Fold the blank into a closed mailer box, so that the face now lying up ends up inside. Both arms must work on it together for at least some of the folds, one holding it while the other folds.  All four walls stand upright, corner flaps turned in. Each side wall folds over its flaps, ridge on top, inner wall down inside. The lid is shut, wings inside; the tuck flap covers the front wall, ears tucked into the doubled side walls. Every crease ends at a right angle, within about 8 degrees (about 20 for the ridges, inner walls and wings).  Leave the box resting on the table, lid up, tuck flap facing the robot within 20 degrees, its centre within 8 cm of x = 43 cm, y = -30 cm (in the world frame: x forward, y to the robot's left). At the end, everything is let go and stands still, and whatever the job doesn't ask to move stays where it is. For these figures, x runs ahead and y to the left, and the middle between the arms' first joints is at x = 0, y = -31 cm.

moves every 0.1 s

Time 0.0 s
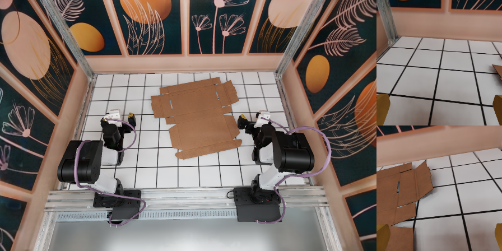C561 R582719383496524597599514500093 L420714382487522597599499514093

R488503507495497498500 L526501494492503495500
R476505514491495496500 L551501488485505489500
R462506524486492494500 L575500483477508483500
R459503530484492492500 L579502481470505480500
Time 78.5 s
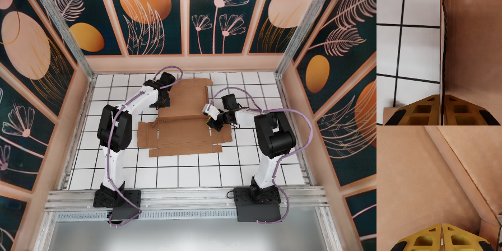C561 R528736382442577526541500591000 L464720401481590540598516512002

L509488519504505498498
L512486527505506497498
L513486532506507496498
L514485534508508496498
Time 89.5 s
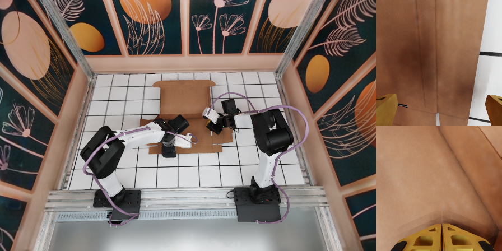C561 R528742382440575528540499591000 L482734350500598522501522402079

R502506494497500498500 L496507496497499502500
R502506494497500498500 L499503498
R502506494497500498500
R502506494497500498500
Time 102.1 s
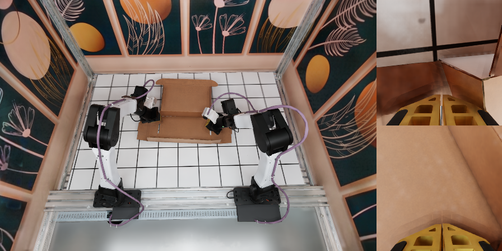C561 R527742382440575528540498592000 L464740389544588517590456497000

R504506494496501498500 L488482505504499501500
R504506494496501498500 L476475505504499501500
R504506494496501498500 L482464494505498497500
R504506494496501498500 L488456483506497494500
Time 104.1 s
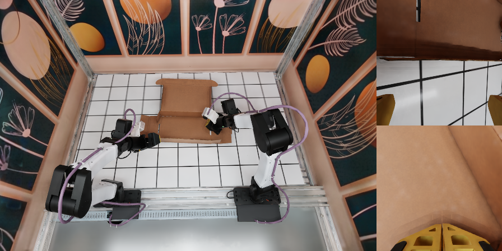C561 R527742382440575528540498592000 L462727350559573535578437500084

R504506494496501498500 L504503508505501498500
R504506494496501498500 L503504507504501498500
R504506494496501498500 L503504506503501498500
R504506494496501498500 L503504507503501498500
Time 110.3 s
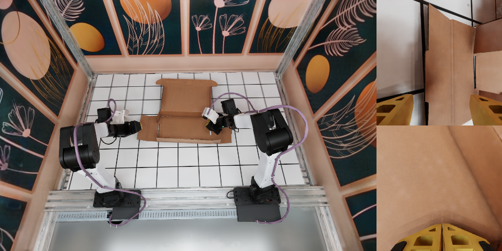C561 R527742382440575528540498592000 L440736374559568544577436497050

R504506494496501498500 L500501498
R504506494496501498500
R504506494496501498500
R504506494496501498500
R504506494496501498500
R504506494496501498500
R504506494496501498500 L504503498
R504506494496501498500 L507505497
R504506494496501498500 L510504498
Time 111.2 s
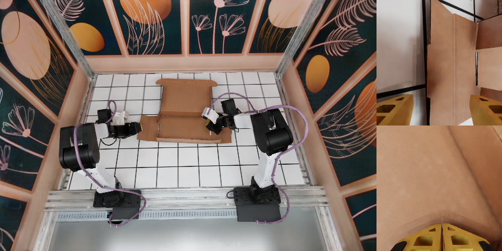C561 R527742382440575528540498592000 L440737372559569542576436498050

R504506494496501498500 L512501502
R504506494496501498500 L512496505502499500494
R504506494496501498500 L512495504502499501494
R504506494496501498500 L510494505502498501486
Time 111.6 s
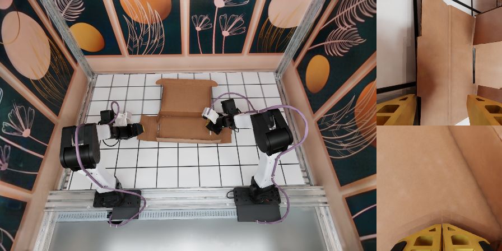C561 R527742382440575528540498592000 L443738371561568541575434498042

R504506494496501498500 L510493506502498502489
R504506494496501498500 L511492507503498502482
R504506494496501498500 L512491508504498503488
R504506494496501498500 L505492509505497503481
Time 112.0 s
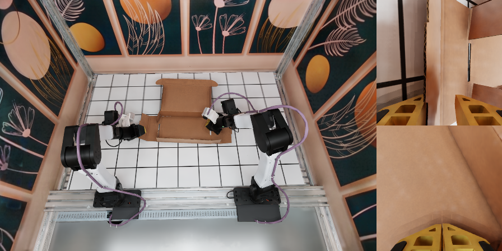C561 R527742382440575528540498592000 L447739370562568539574433499020

R504506494496501498500 L499493511505497503487
R504506494496501498500 L494494512505497504483
R504506494496501498500 L493496511505498504490
R504506494496501498500 L495495511505498503500
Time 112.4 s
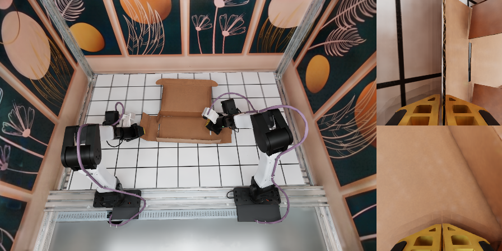C561 R527742382440575528540498592000 L447739370561569539575434498001

R504506494496501498500 L496495510504497502500
R504506494496501498500 L498490510505497510500
R504506494496501498500 L499485510505497518500
R504506494496501498500 L501480510506497525499
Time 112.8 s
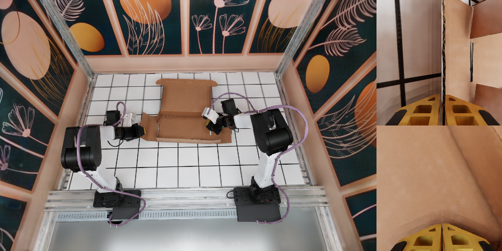C561 R527742382440575528540498592000 L448738370556573540580440497001

R504506494496501498500 L502475510506497528499
R504506494496501498500 L503474511505497529499
R504506494496501498500 L503474512505497529499
R504506494496501498500 L504475511506497530499
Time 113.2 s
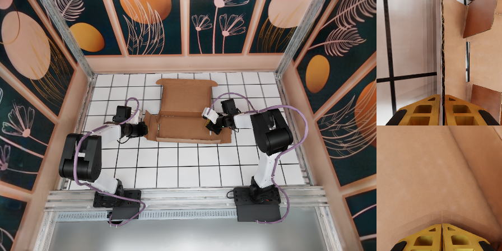C561 R527742382440575528540498592000 L451734371536584540593463495001

R504506494496501498500 L504475509506497530499
R505506494496501498500 L505475508506497530499
R505506494496501498500 L507474508506498529499
R505506494496501498500 L509475508506498528499
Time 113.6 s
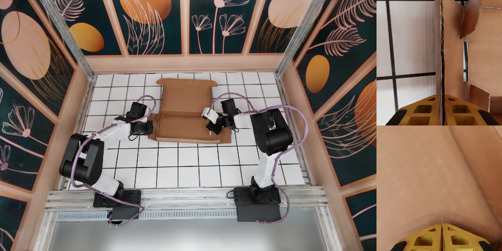C561 R527742382440575528540498592000 L454731371515590541599486494001

R505506494496501498500 L509477508506498529499
R505506494496501498500 L508481507506498531499
R505506494496501498500 L508483507506498531499
R505506494496501497500 L508484506507498532499
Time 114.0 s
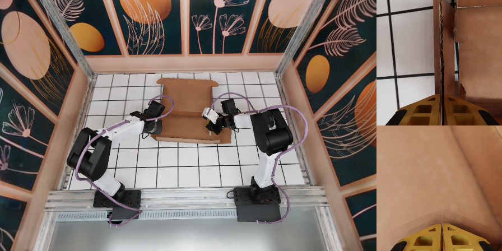C561 R527742382439575527540498592000 L460728371491590543599514492001

R505506494496501497500 L507484505507498532499
R505506494496501497500 L506485504507498530499
R505506494496501497500 L505486504506498527499
R505506494496501497500 L502486504507498524499
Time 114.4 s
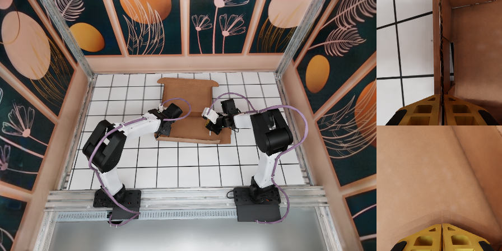C561 R527742382439575527540498592000 L465727372471585545593536492001

R505506494496501497500 L498485504506498518499
R505506494496501497500 L497485503506498517499
R505506495496501497500 L498485503506498518499
R505506495496501498500 L502486503506498519499
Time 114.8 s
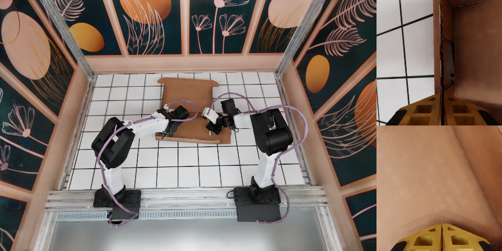C561 R527742382439575527539498592000 L466727372460580545587548492001

R505506495496501498500 L503486503506498519499
R505506495496501497500 L502486503506499514499
R505506495496501497500 L501485503506499510499
R505506495496501497500 L501485503506500506499
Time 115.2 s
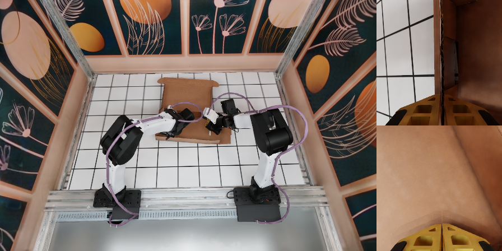C561 R527742382439575527539498592000 L467728372452575545582557493001

R505506495496501498500 L501485503506500505499
R505506495496501498500 L501486503506500505499
R505506495496501497500 L501485503506500505499
R505506495496501497500 L501486504505500505499
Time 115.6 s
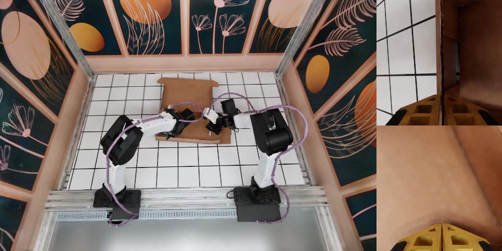C561 R527742381439575527539498592000 L467726371450574545581558494001

R505506495496501497500 L501489504505500504499
R506506495496501497500 L502492505505501503499
R505506495497501497500 L501494505505501501499
R506506495497502497500 L501495505504501501499
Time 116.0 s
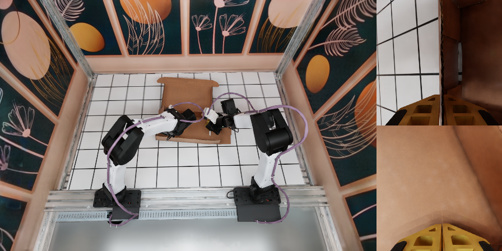C561 R527742381439575527539499592000 L467725371448572546579561494001

R506506495496502497500 L501496505504500500499
R505506495496501498500 L501496505503500500499
R505506495496501498500 L502497504
R505506495497501497500 L502497504
